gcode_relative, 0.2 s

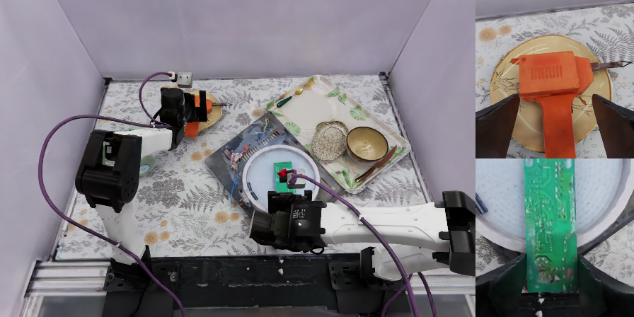R 147 -95 108, 73 -8 -68, -3 -100 9, 55. L 529 199 105, 92 -11 -37, -12 -99 0, 84. Camera -127 25 847, 51 2 -86, 0 -100 -2

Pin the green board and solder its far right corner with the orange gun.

T1 G91 G1 X-0.1 Y-0.4 Z0.2 A0.1 B0.0 C-0.1 S40.0
T2 G91 G1 X1.9 Y0.1 Z-18.2 A0.4 B0.3 C0.1 S84.6
